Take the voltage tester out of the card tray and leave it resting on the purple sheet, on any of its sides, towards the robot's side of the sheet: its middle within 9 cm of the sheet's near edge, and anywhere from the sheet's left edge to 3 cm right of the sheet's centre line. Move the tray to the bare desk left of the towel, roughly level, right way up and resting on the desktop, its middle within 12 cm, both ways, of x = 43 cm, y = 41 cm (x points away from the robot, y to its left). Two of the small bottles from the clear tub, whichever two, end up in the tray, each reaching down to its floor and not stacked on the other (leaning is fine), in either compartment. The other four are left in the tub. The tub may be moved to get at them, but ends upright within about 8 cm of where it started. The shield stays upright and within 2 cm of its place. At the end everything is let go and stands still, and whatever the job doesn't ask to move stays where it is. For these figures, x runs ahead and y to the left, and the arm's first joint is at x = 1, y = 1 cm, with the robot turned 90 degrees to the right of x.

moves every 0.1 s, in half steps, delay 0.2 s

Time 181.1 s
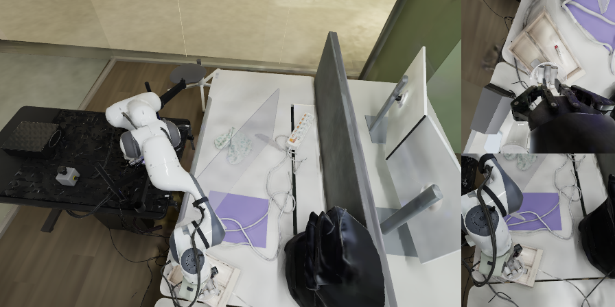C554 R470785298499600500591501541029e423690405

hold
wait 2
R496504509501504498500
R492510521501508498500
R485526533501510498500
R481542544500514500500
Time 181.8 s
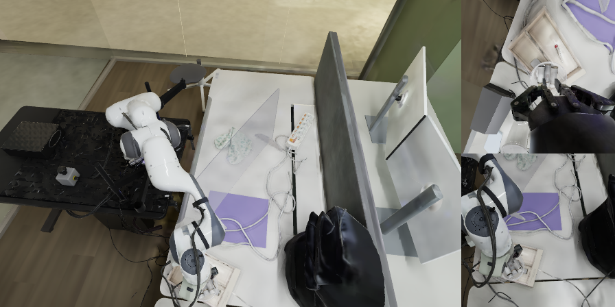C554 R470786298500600500591500541029e423690405

R484548543500512500500
R489546541500510500500
R494536534500508500500
R496526526499506502500
R499522521
